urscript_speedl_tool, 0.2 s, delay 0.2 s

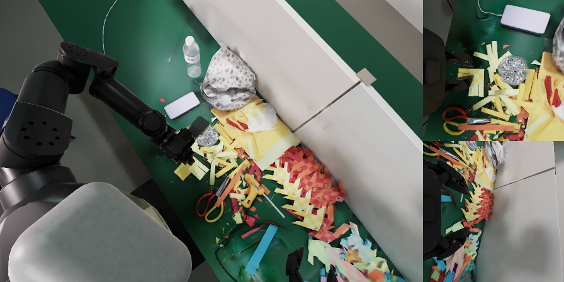R 307 699 -175, 50 58 64, 79 1 -62, 92. L -104 894 143, 0 100 0, 77 -1 -64, 25. Camera 940, 0 97 24, 100 0 0

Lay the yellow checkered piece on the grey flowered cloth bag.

speedl(in_tool([0.000, 0.000, 0.000, 0.00, 0.00, 0.00]), a=5) # right
rq_move(0) # right
speedl(in_tool([-0.014, -0.009, 0.001, 0.00, 0.00, 0.00]), a=5) # left
rq_move(187) # left
